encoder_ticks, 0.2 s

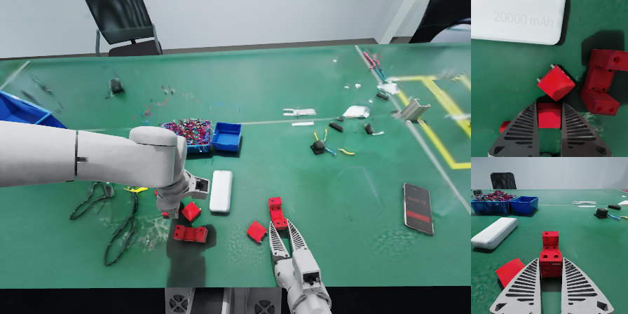R joints -131 -42 2 -142 40 -25 -23, 436 -215 29, 85 14 -50, 17 -99 0, 41. L joints -22 7 131 -85 -65 60 -39, 485 120 19, -2 23 -97, -100 -5 1, 45. Camera 305 -114 630, 53 6 -85, 5 -100 -5
555,1570,2069,436,2501,1761,1785,41,1798,2128,3543,1080,1308,2731,1603,45

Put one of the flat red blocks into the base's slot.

555,1570,2069,436,2501,1761,1785,30,1790,2136,3540,1071,1306,2730,1600,36
